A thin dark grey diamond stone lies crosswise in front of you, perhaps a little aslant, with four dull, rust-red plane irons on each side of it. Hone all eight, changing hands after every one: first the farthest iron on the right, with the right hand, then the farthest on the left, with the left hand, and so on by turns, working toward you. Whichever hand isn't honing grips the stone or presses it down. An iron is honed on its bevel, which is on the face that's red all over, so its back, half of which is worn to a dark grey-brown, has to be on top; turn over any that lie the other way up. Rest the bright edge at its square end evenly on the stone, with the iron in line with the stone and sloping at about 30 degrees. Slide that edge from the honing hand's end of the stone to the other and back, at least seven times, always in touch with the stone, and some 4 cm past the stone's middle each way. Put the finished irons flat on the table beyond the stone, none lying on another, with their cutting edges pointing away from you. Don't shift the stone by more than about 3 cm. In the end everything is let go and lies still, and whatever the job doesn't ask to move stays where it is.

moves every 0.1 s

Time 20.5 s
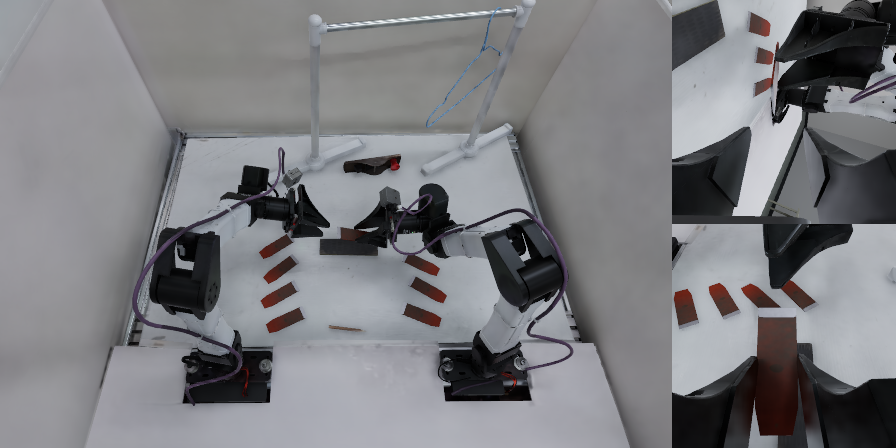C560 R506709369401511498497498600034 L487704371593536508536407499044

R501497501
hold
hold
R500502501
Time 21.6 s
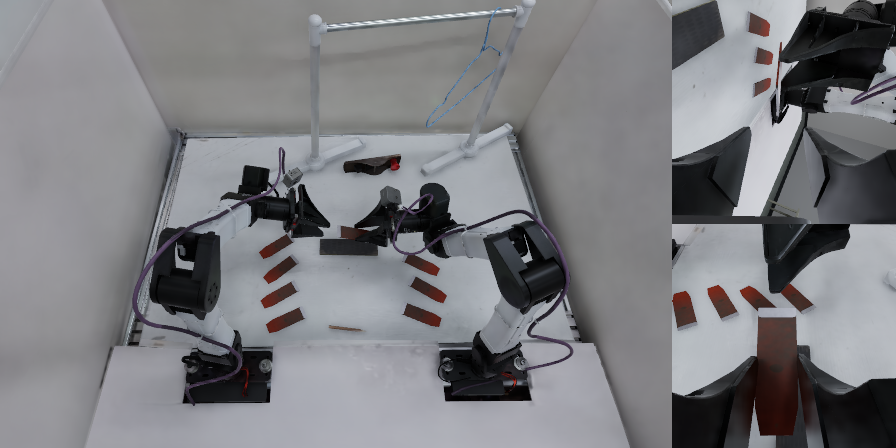C560 R506708369401510498498496600034 L488704371593536508536407499044

R500502500 L526518509502496505500
R500502500 L525519510501496504500
R500502499 L520515512502494503500
R500502499 L514507509502497500482
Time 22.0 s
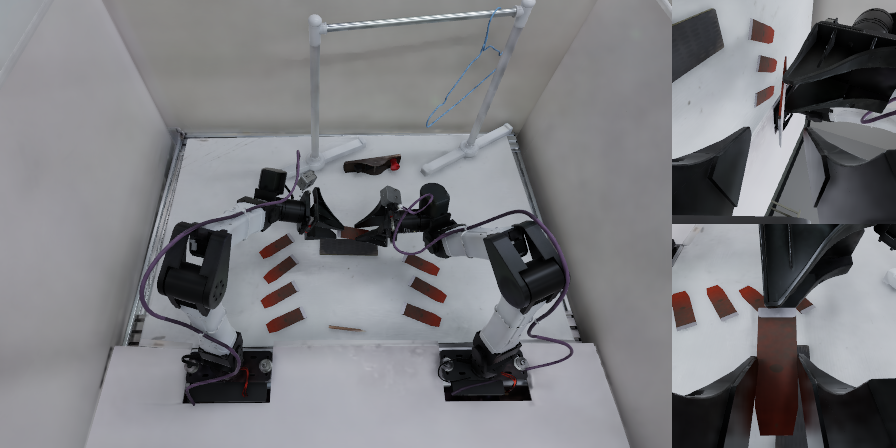C560 R506708369401510499498496600034 L496708372592538508538408500041

R500502499 L509501503501500498482
R500502499 L503499502501500498487
R500502499 L500499502
L500499502501500498473
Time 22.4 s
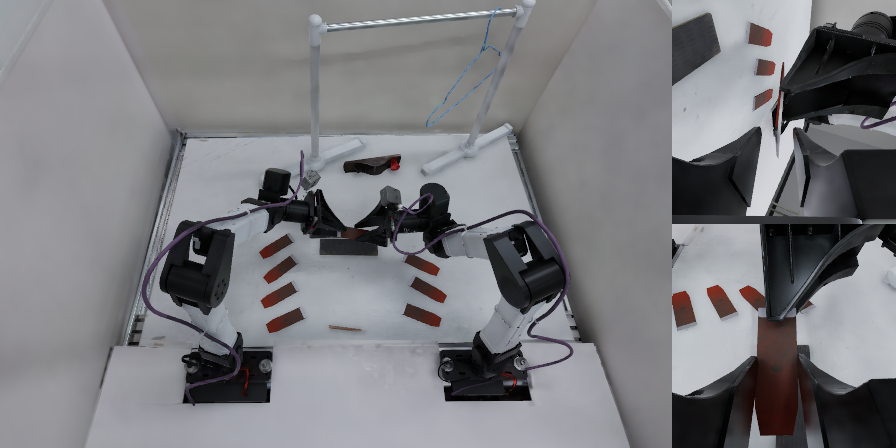C560 R506708369401510499498497600034 L498709372592537508538407500021

L500500501501500499473
L500500501501500499483
hold
hold
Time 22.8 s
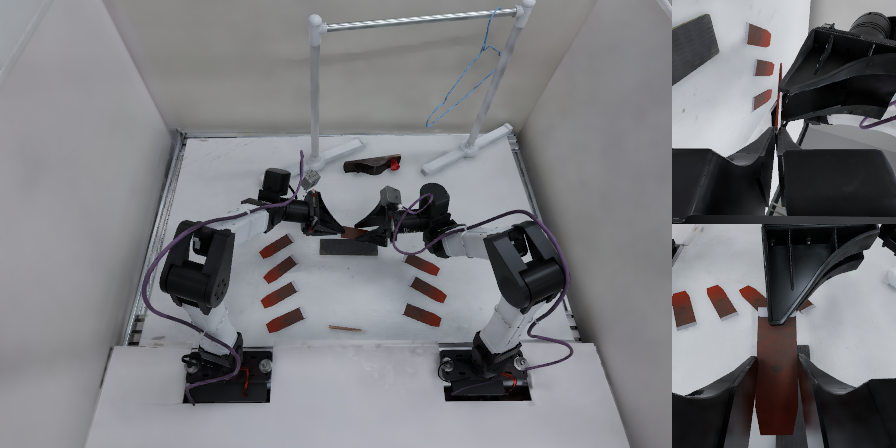C560 R506708369401510499498496600034 L498708372593537508537407500002

hold
hold
hold
R501502500493500501531 L499501500506500498498
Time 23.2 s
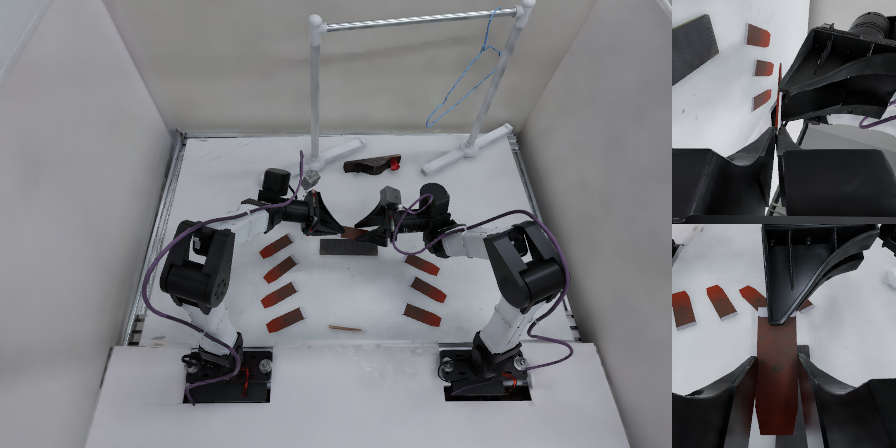C560 R506708369401510499498496600034 L498708372593536508536407499002

R502502500488500501531 L499501500511501495498
R503502501481500502530 L499501500517502493498
R504500502477500503500 L500496502522502491498
R504498504475500504500 L501491503526503489498
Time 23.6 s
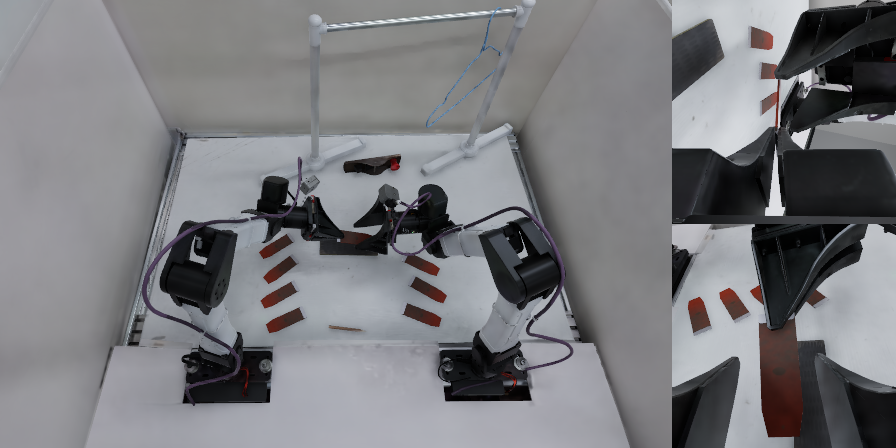C560 R506710367401510497498514599063 L498712371594531510532406489002

R504495505475500505500 L501490503529503488498
R505492507475501506500 L501488504530503488498
R506491507475501506500 L501488505530503488498
R506491507475501506500 L500489506529503488498
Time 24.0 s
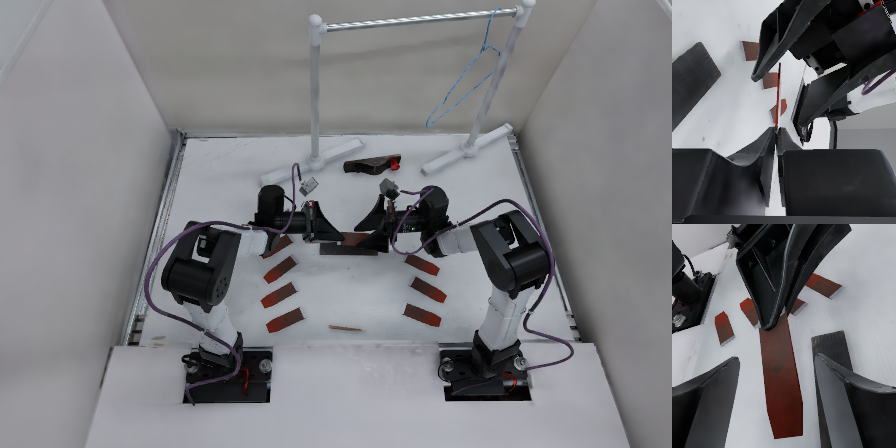C560 R506711368400506496499539592063 L498712370597518513522409466002

R506490507476500506500 L499489506529502488498
R506490507476500506500 L498489506529502488498
R506490507476500505500 L498488505530502488498
R506490506478501505488 L499487505528501489498
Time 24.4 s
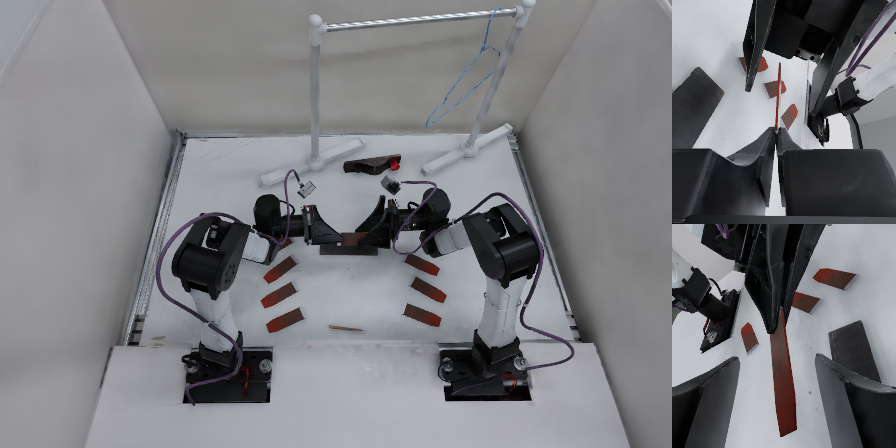C560 R507711368400501495497561580062 L498713370599506512511417446002

R505490506481501505488 L499487505526501489498
R505491506487501504471 L499486505519500492498
R504492506493501503479 L498486505513499494498
R504491506498501502485 L498487506508497497498
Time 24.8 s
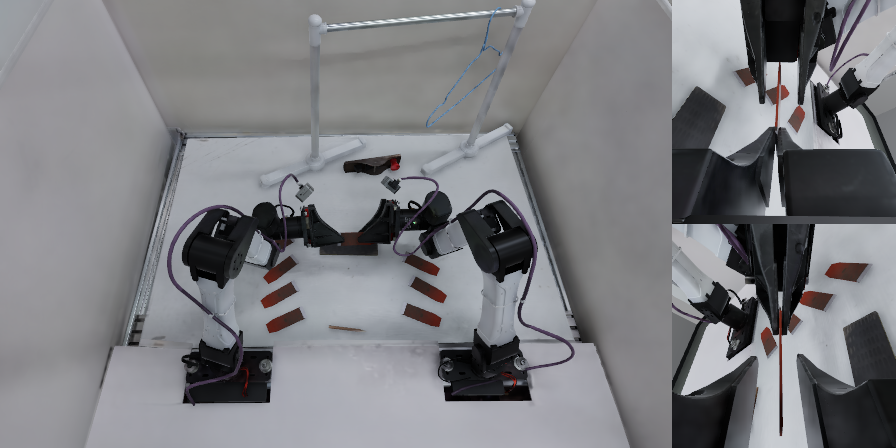C560 R508710368400498495495572570033 L499711370600497509504426433002

R504492507 L498489506505497498498
R504493507 L498493507502496499498
R504494507 L498493507502496499498
R503495506 L498494507501496499498
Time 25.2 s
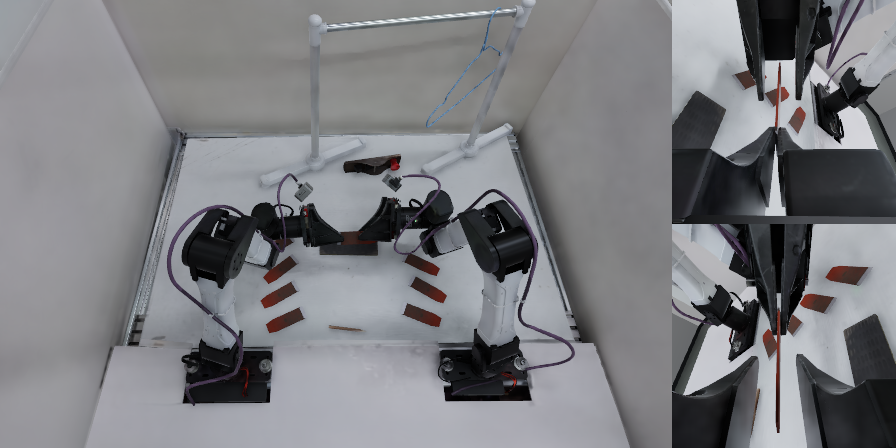C560 R508709369400497496495571570032 L498711370600496509503428431002

R502497503 L499494505501497499498
L499494505
L500495504
L500495503
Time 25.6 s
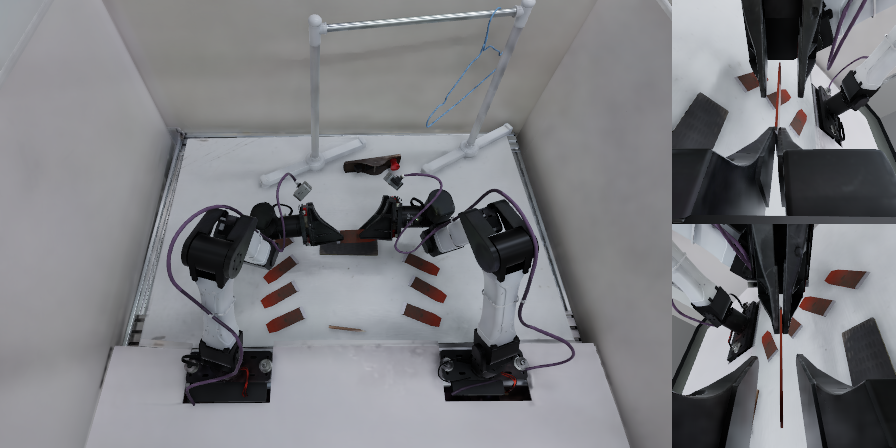C560 R508708369400497496495571571032 L498710371599496511504428431002

R500501500500500500467 L500495502
R500501500500500500467 L500497501
R500501500500500500478
hold
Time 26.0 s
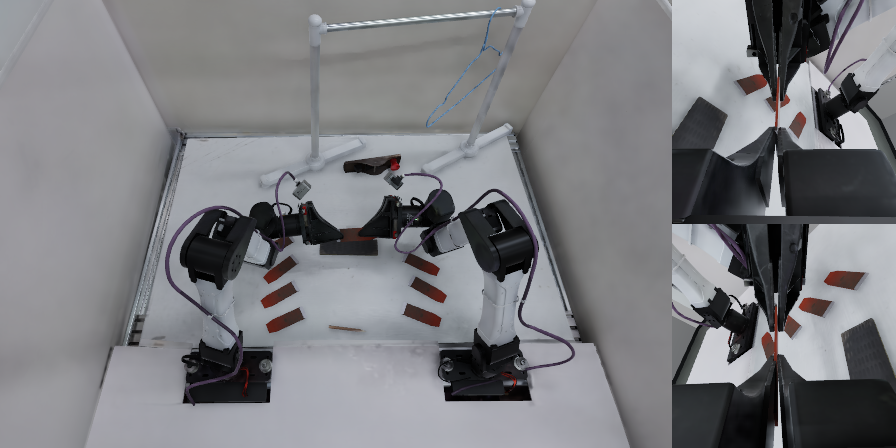C560 R508708370400497497495571570002 L498709371599495511504428431002

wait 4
L500501501500500500514
L500501501500500500514
L500501501500500500513
L501501500
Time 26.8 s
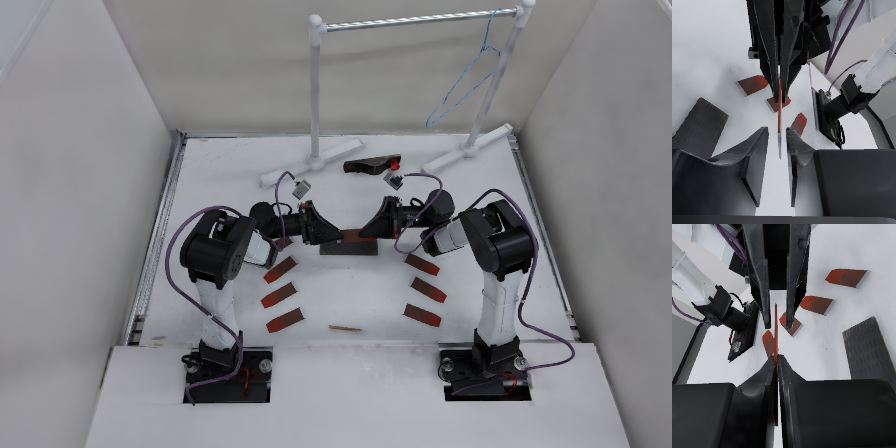C560 R509708369400497496495571570002 L498709371599495512505428431015

hold
hold
hold
L492502498500501500511
L483502497500501500511
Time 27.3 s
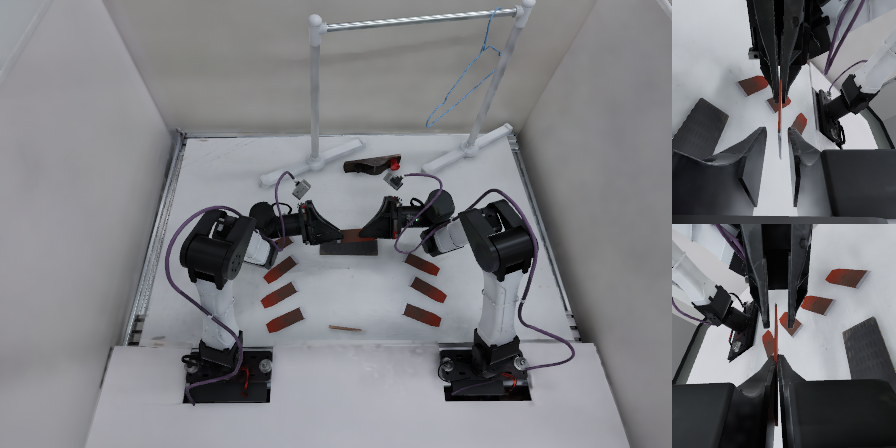C560 R509708369400497496495571570002 L497709372599494513505429430021

R503501502494503497498 L479504497505503504500
R507502503489505493498 L480508494509505508495
R509509505483507489498 L484515491514509512494
R511511507480509487498 L486518491519512514495
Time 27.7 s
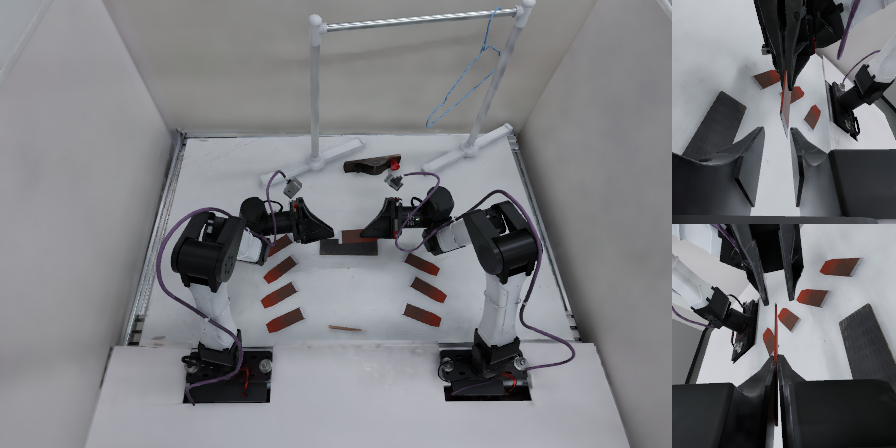C560 R510710370400502499501577563002 L491710373599499512509436424020

R507515507478510485498 L487524494521513515500
R504521506476510484498 L489529498522513516500
R500523506475510484498 L492531497522514516500
R499520506476510484498 L493533494521514516500
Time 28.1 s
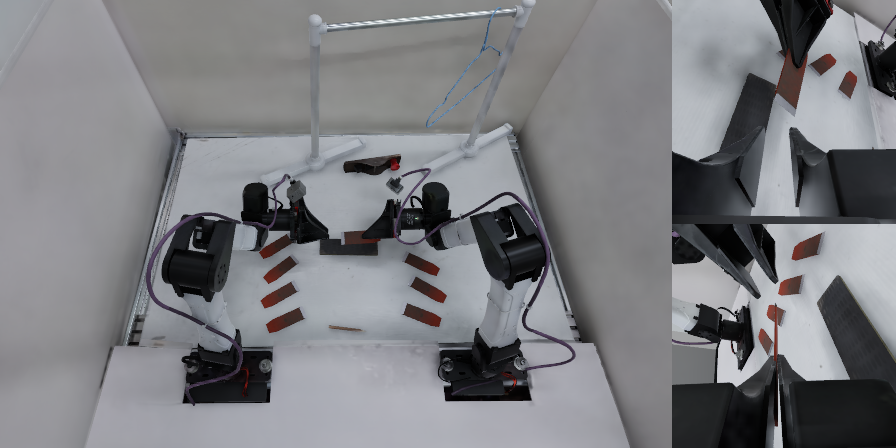C560 R511718373402517507519589542002 L489716376599513505511456411020

R498518505477510484498 L493532492522514516500
R497515504479509485498 L494531491521513515500
R496510500484506489498 L496527489515511512500
R495508498486504491498 L497526490511509510500
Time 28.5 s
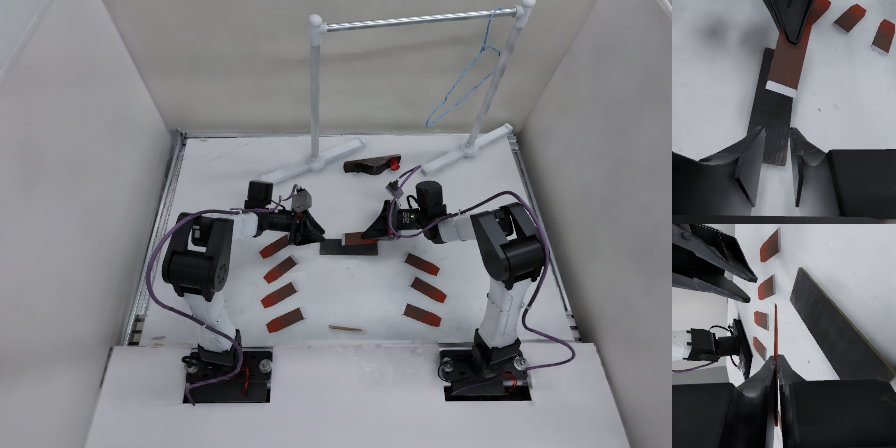C560 R511724375406532512534591523002 L487723377597526501507479403020

R496507497487503492498 L499523491508508509500
R496505498487503493498 L501519493508508508500
R495505497488503494498 L503515494507508506500
R496505496489502495498 L503512494505507505500
